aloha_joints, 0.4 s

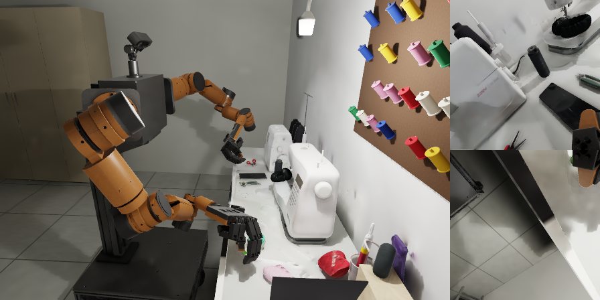R joints 120 -93 12 47 -41 -121 -77, 439 -439 47, 7 -30 -95, -21 93 -31, 71, tips -96 -70 152, -117 -142 154, -94 -162 152, -38 -90 42, -19 -109 34. L joints -107 -39 -66 95 -120 -67 -45, 398 258 123, 67 3 -74, 5 -100 0, 44, tips -97 76 147, -100 121 152, -75 138 149, -37 91 42, -19 109 34. Camera 456 -1215 715, -10 93 -34, 99 10 0
[-1.863, -0.674, -1.147, 1.653, -2.090, -1.173, -0.779, 0.29, -0.097, 0.076, 0.147, -0.100, 0.121, 0.152, -0.075, 0.138, 0.149, -0.037, 0.091, 0.042, -0.019, 0.109, 0.034, 2.096, -1.624, 0.215, 0.816, -0.708, -2.120, -1.338, 0.47, -0.096, -0.070, 0.152, -0.117, -0.142, 0.154, -0.094, -0.162, 0.152, -0.038, -0.090, 0.042, -0.019, -0.109, 0.034]

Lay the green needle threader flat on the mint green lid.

[-1.844, -0.652, -1.156, 1.685, -2.099, -1.164, -0.787, 0.29, -0.097, 0.077, 0.147, -0.100, 0.122, 0.152, -0.076, 0.138, 0.149, -0.037, 0.091, 0.043, -0.019, 0.109, 0.034, 2.096, -1.624, 0.215, 0.816, -0.708, -2.120, -1.338, 0.47, -0.096, -0.070, 0.152, -0.117, -0.142, 0.153, -0.094, -0.162, 0.152, -0.038, -0.091, 0.042, -0.019, -0.109, 0.035]
